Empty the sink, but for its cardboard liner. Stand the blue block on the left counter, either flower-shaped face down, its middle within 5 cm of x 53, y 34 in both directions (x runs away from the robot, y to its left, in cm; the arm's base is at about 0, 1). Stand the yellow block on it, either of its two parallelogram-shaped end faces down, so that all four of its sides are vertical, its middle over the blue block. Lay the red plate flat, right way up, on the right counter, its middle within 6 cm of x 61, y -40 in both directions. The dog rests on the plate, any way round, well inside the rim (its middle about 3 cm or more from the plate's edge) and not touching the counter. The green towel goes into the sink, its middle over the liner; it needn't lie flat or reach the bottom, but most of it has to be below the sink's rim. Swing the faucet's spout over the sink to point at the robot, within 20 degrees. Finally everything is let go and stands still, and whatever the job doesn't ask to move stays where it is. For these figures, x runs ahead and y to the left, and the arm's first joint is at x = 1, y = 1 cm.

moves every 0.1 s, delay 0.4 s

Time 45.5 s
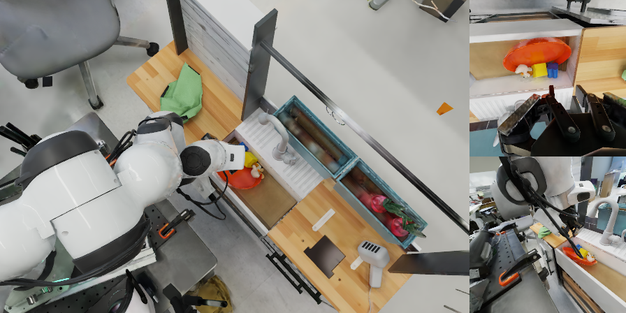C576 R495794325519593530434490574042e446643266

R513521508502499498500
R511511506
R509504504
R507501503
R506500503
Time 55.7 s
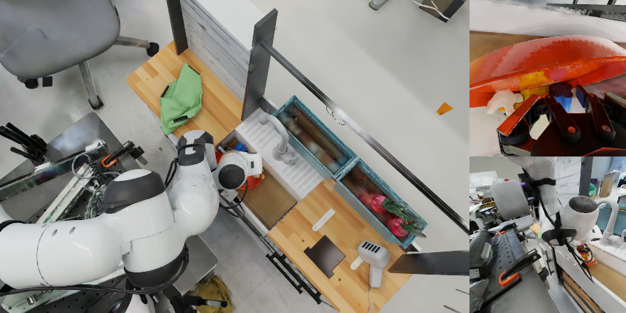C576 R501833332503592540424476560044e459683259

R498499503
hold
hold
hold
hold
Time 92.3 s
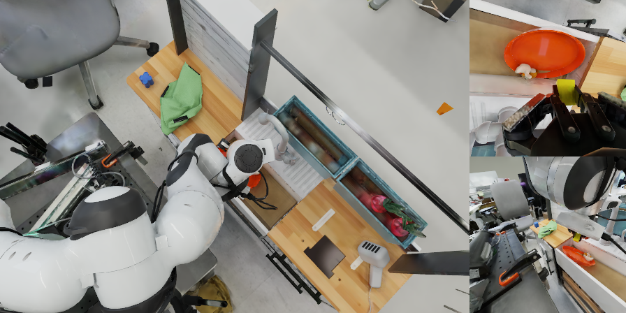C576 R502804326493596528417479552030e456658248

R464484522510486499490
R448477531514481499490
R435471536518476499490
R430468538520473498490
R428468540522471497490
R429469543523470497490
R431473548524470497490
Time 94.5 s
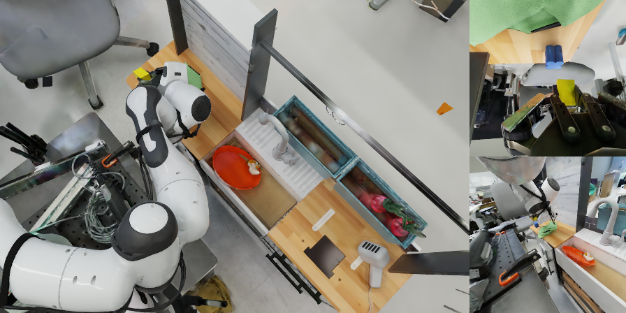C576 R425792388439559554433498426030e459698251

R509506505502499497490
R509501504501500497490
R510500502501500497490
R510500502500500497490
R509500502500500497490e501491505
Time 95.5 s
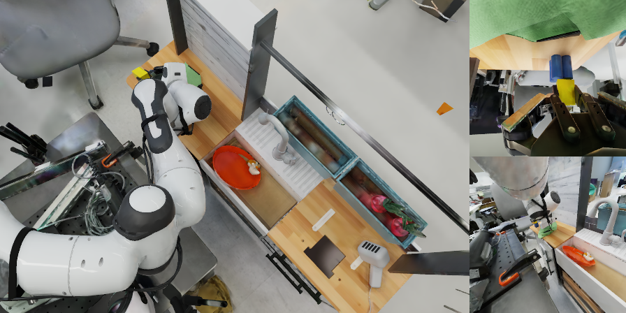C576 R422801393436555554436500423030e456704259

R501500498
R500500497
R499500497
R499500497
R498500497
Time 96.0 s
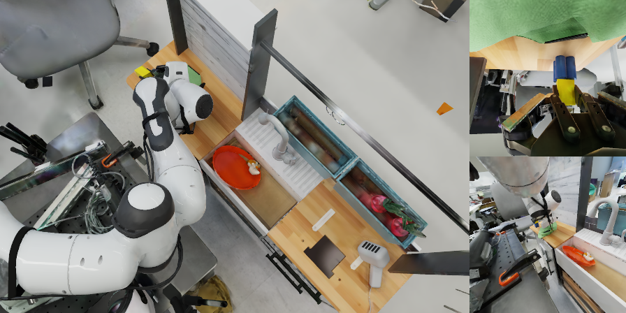C576 R424801394437556554436502423030e456703260

R498500498
R498500498
R498500498
R498500498
R498500498499500500536
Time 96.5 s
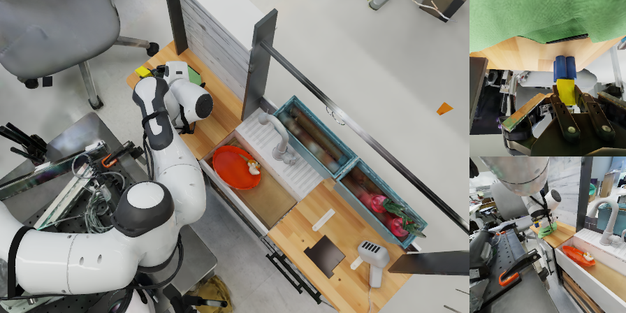C576 R424801394438556554436502423030e456703260

R498500498499500500536
R498500498499500500536
R499496502500500501528
R499493505501500501519
R500493505501500501510
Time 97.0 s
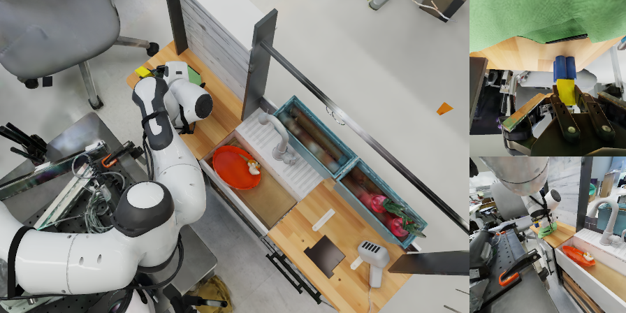C576 R424802393438557554436502423034e456702260

R500493505
R500495504
R499497502
hold
hold
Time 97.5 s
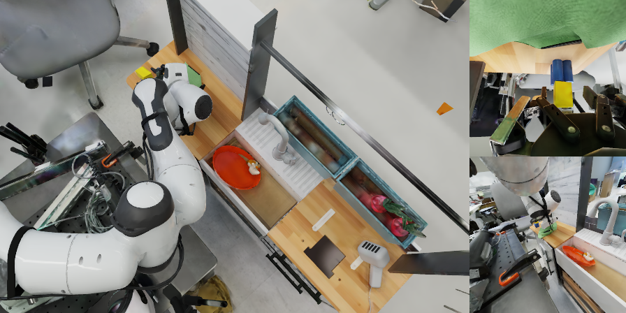C576 R424802392438557553436502423066e456702260

hold
hold
hold
hold
hold
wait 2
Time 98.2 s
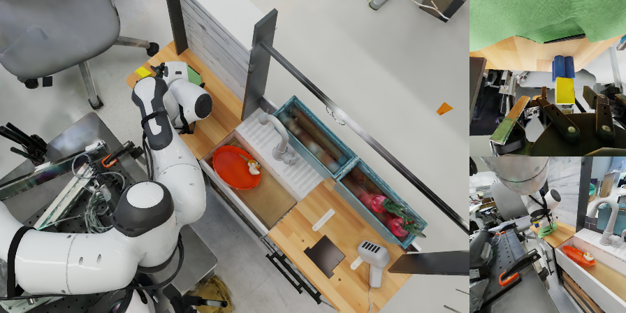C576 R424801393437557553436502423066e456702260

hold
R507492495
R514483490
R522466482
R527452474e512453473
R530451465497500497469e511439472
R530456457494499494469
R534471444488499489473
R538483433482500486482
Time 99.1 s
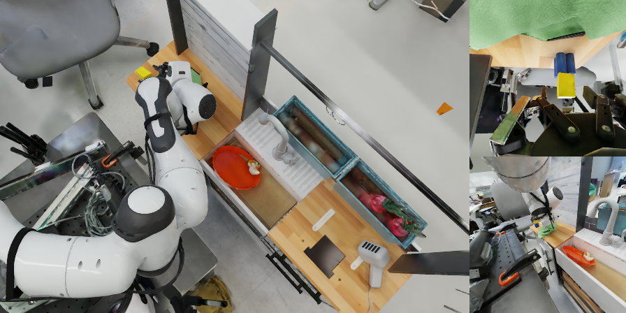C576 R428797392437555555435502424066e457699257

R544492423478501484491
R549497416475502481500
R552500413474502480500
R554501412473502479500
R554504412473501479500
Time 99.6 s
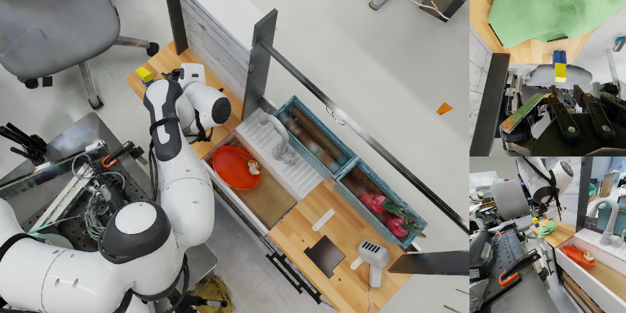C576 R442784379442563551433500425035e460681248

R554506414473502479500
R555509416473502479500
R554511420474502479500
R553513423475501479500
R552514426476501480500
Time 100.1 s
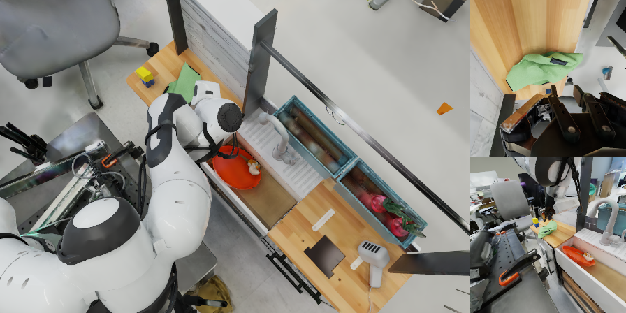C576 R459785354457583535430493429035e456658245

R546518435479501482500
R540521445482501484500
R528528464488500489500
R518535480493500492500
R510535493497499495500e508521519
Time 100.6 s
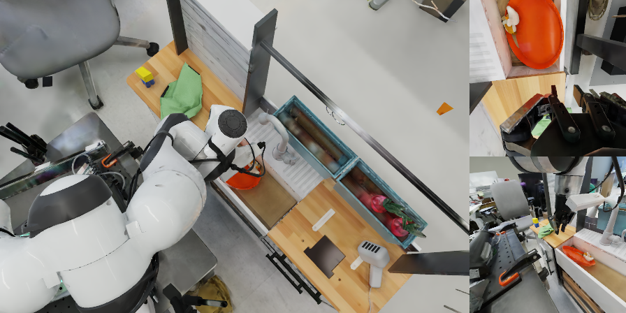C576 R481792322480598505424488436035e450644251

R506536501500499496500
R505528505501498497500
R505519506502498497500
R506512506502498497500
R506508505502498497500
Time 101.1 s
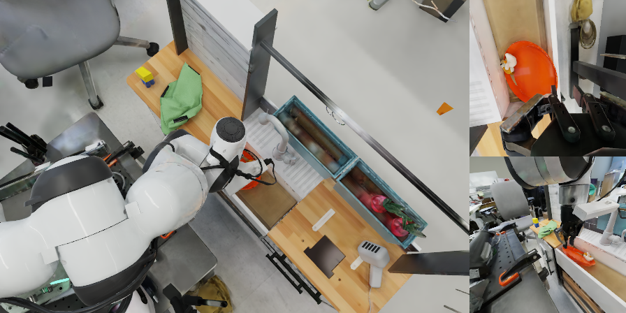C576 R489800308489599490422485439035e449644257

R506507504501499497500
R505507504501499497500
R503507504
R502506503
R501503502
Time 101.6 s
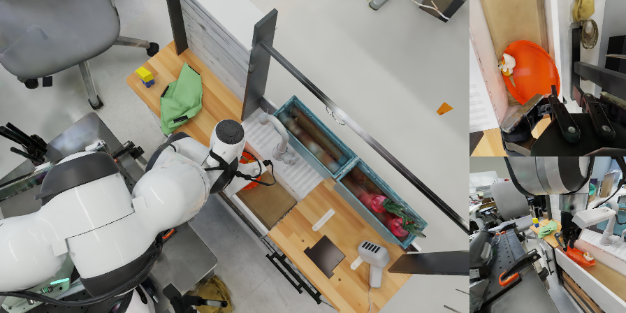C576 R489804308490599490422486439035e450647259

hold
hold
hold
hold
hold
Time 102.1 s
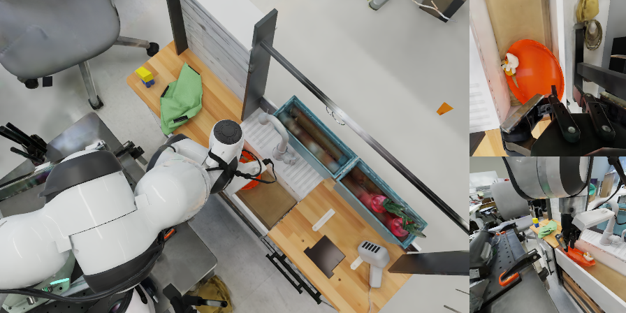C576 R490806309492599491422488438035e451649260

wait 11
R497507498500499500500
R495516497501499499500
R494524496
R493530498501499499500
R494530500
R497527502
R501520504
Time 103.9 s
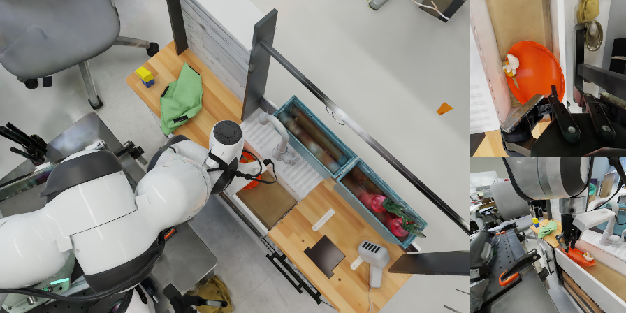C576 R490807308493599491422489438035e451650260

R504513504
R505509505
R505507504
R504507504501499499465
R504507504501499499465
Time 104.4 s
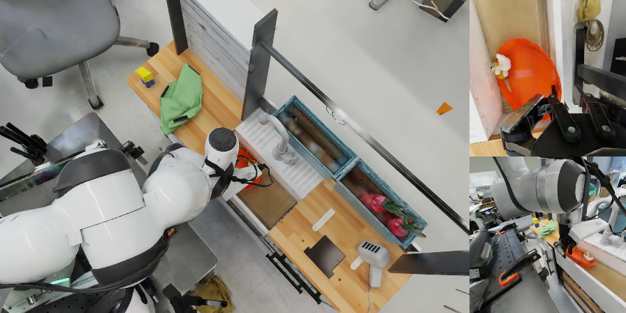C576 R487814307493599491423489437035e452654262

R503507504501500499469
R502506503501500499478
R501504502500500500487
R498503499499500501495
R497503497
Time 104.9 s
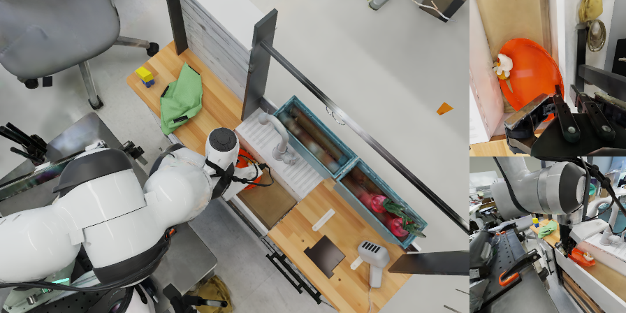C576 R488815307494599491423490437017e453654262

R497503497
R498503497
R498503497
R498502497
R498502497
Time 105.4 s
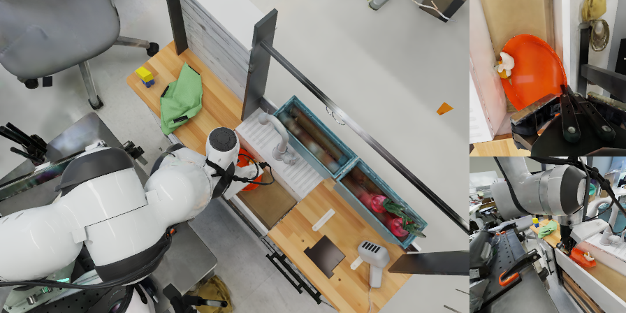C576 R489816308495600492423491437004e453655263

R497499496502502499496
R496495496505503497496
R495491495508505495496
R494486493510506493496
R492478492510508492496
R491471491509509491497
R490462489508512490497
R489453487507515490496
R489445486505519490495
R492440488505521490495
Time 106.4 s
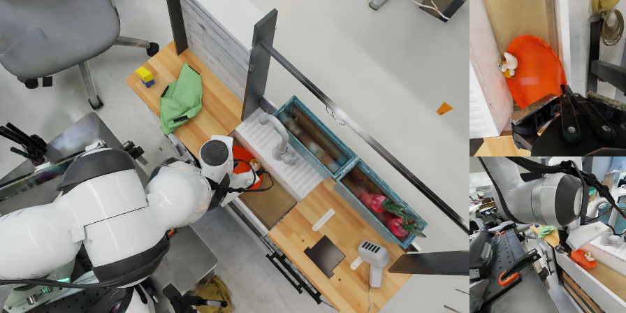C576 R489816308502600503420504441004e452655264

R497440494505524490496
R501443500505526490497
R501450501504526491497
R501455501505525492497
R501462500504521494497
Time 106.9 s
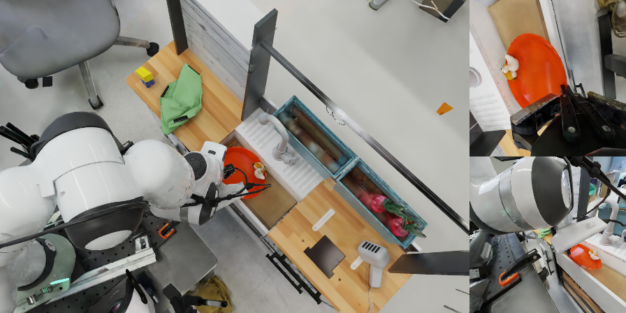C576 R489807305516598509412519457003e443647278

R499468498504517496497
R497476496504511498497
R496481495503507499497
R495485495503505500497
R495486496503504500497
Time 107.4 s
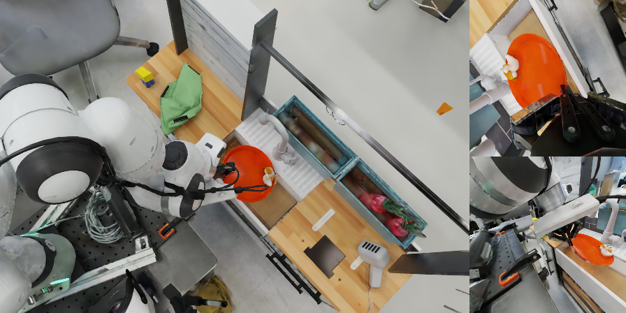C576 R492795306529596506406529481003e429640291

R494487498503503500497
R494487498503503500497
R495488498
R496490499
R498494499
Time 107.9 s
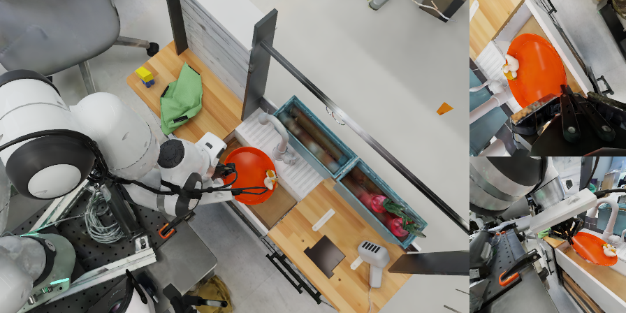C576 R492792305531595505406532488003e426638292

R500498499
hold
R501503500
R502503500
R502503500
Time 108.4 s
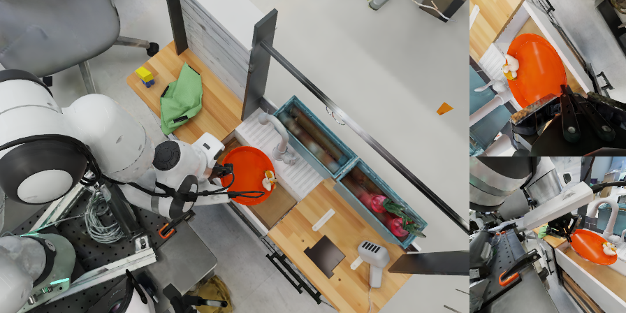C576 R491789305531595507406532492003e425635290

R502503500
R502503500
R502503500
R502503500
R502503500
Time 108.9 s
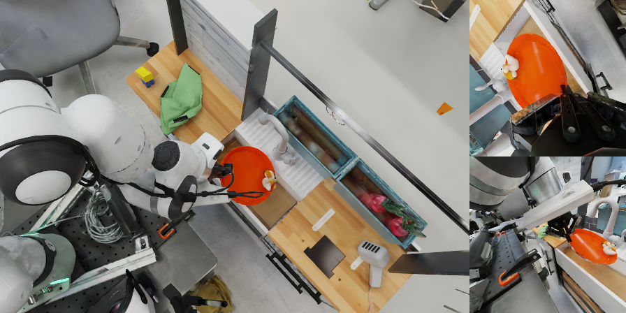C576 R491788305531595507406532491003e425635290

R502503500
R502502501
R502501501
R502501502
hold
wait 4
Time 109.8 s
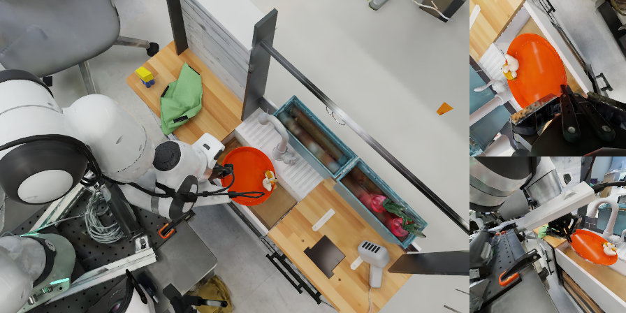C576 R491789305531595506406532491003e425635290

R504501498499505499497
R508503497498509497497
R516506495497517494497
R522509494495523491497
R530511492494529488497
R537513491493531486497
R550514485493531486497
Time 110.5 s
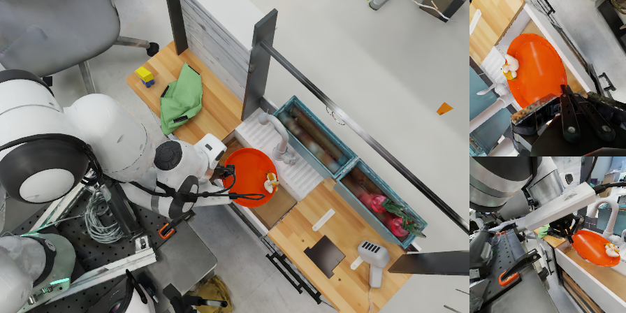C576 R493790304533594504406533496003e425637292

R562515480493531485497
R572515473493527486497
R578514470494523487497
R580513469494519489497
R580513469495517490497
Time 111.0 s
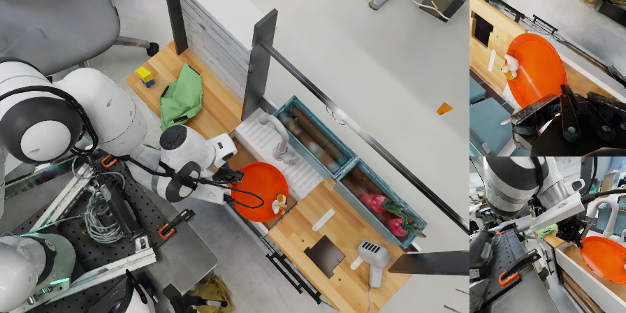C576 R501793300540591487413542523003e417645304

R576514471495516491497
R573515473496514492497
R559520480496510493497
R546524486497507494497
R532527493498503495497
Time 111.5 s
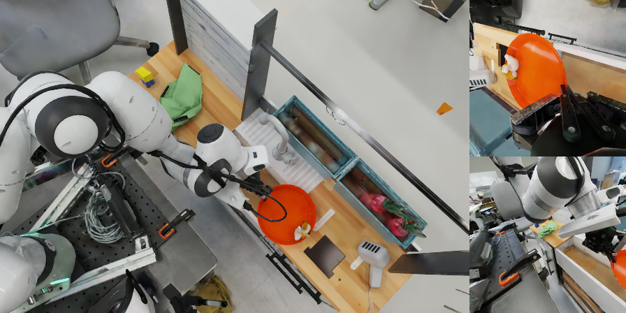C576 R527800288543583465430555545003e424663308

R522527498498501496497
R515521502499501497497
R511515504
R509506505
R509500505
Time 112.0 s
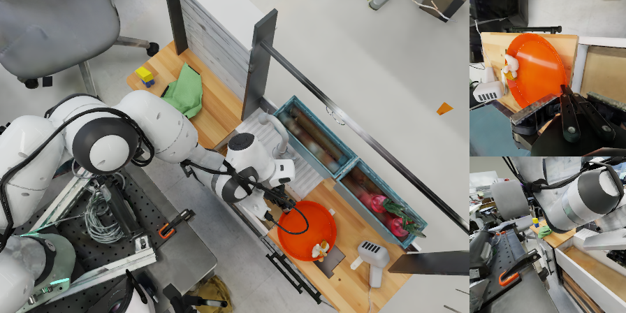C576 R543808279543580458438560551003e433677304

R507500504
R507500504
R507499503500500499521
R507499503500500499521
R506499502500500499519
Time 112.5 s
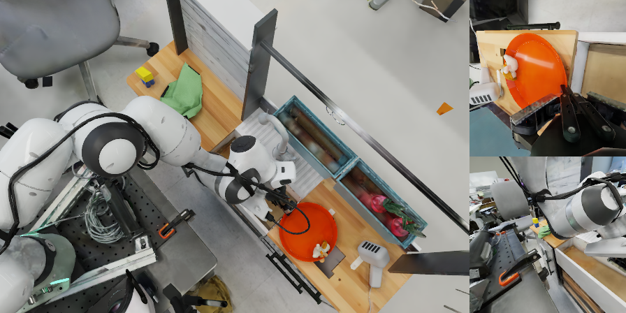C576 R544813279543579457439561551003e434683304

R504499501500500499510
R502498500
R501498500
R500497500
R500497500
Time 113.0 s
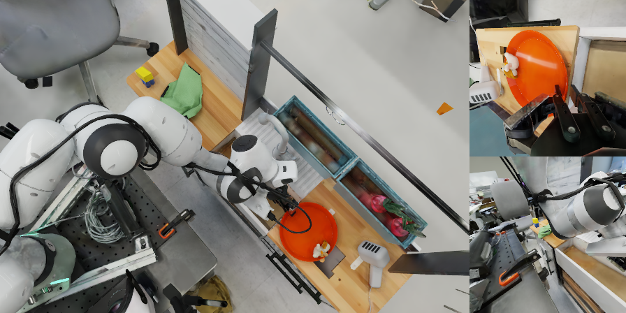C576 R546813279544579457439561551023e434684303

R500498499
R500498499
R500498499
R500498499
R500498499
R500498500
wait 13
R493490504
R489481509
R486466511
R485454511
R491454502502503502529
R496460492503505503529
R510474474506509505526
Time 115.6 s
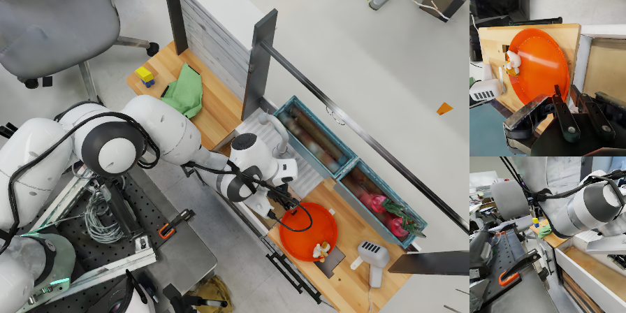C576 R546811281545578457440562550024e433683304

R523487460509512507517
R537499448512515509508
R548506443516517510500
R551507450516516509500
R549507460516515508500
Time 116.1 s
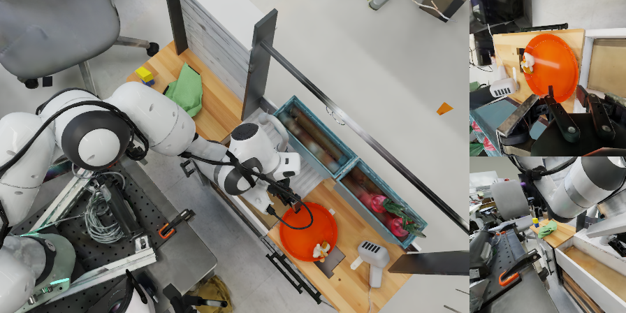C576 R545797281543578456443562554045e431672305

R539507476513511506500
R529509490511508505500
R519512503508503503500
R512515509505501502500
R507516511504499501500
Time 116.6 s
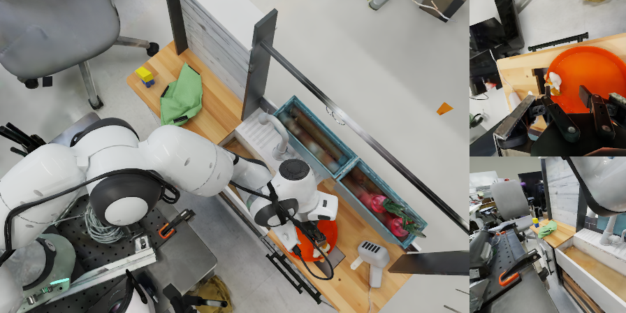C576 R559796256525588458453548574053e448670284

R505514510504499501500
R505512507503499501500
R506510506503499501500
R505509504
R504507502
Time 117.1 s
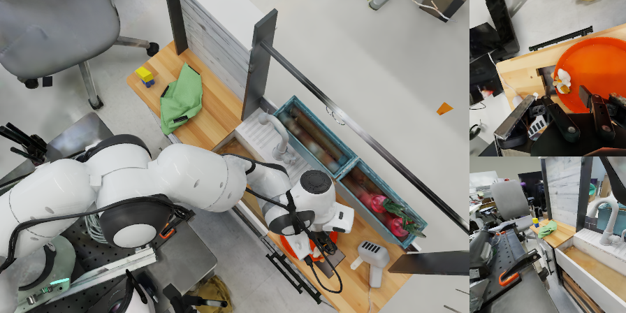C576 R564795253520590462456543579053e453672276

R503504500
hold
hold
R499498501
R498498501
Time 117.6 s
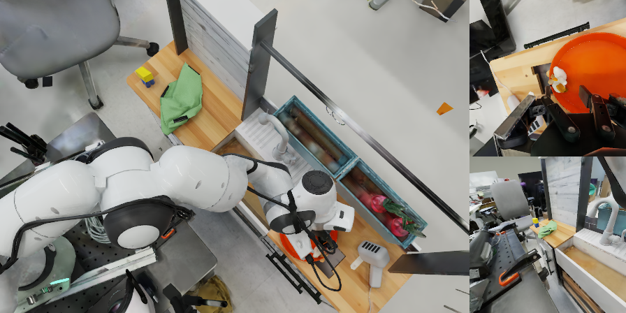C576 R565798255520591464455541579053e453675276

R498499501
R498499500
R498499500
R498498500
R498498500
R498498500
R498498500
R498498500
R498498500
R498498500
R498499500
R498499500
R498499499
R498499499
R498499499
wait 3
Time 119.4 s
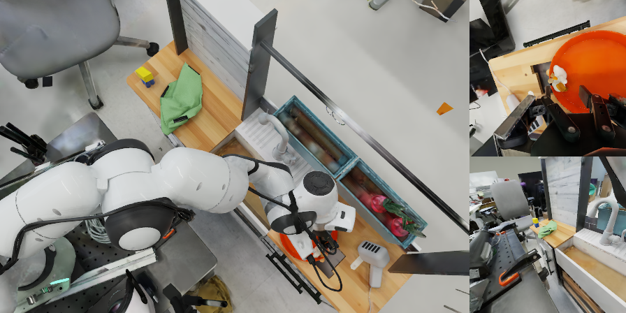C576 R565798255520591465455540580053e453675275

hold
hold
R504509495
R506517491
R508526488
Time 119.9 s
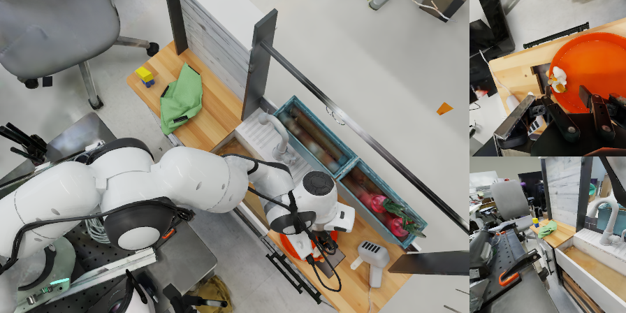C576 R565798255519592465455540580053e453675275

R511533485
R514535487
R517533490
R518530494501499497500
R518527496502499497500
R516521499502499497500
R515516501502499497500
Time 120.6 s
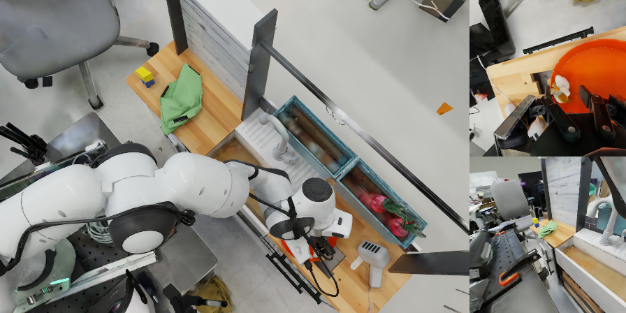C576 R564804251517591463455541580053e454679274

R514511502502499497500
R513509503502499498500
R512509503502499498460
R511509502502499498460
R510508501501499498460
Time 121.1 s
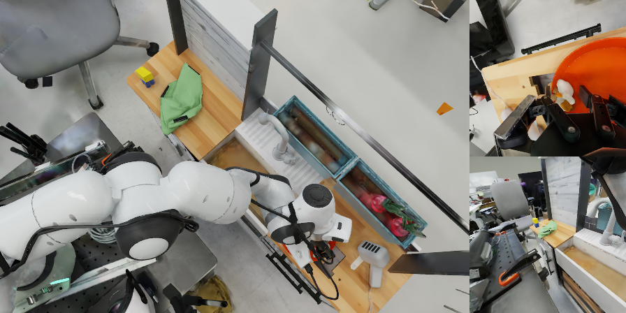C576 R565810248518591463455541579053e456685271

R510504502501499498460
R509500504500499498469
R506498505500499499478
R503498504500499499480
R501498502500500500480
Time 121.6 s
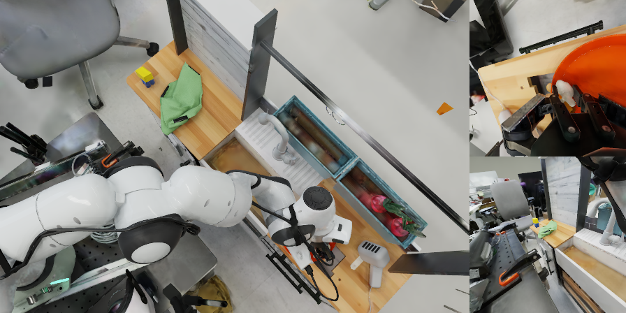C576 R566812248518592464455540580027e456688269

R499498500500500500480
R499498499
R498499499
R498499499
R498499499
